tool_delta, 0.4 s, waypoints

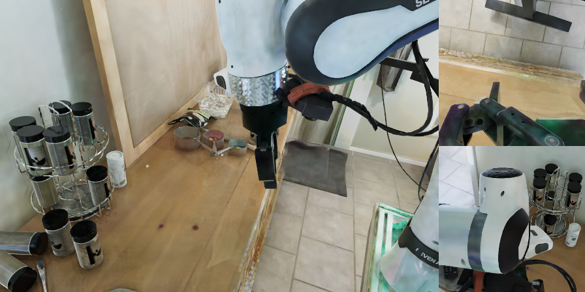R 120 337 461, 27 96 11, -16 15 -97, 87. Camera 520, 3 53 85, 100 -6 0

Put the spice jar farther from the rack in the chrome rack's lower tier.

R469525487500487509501
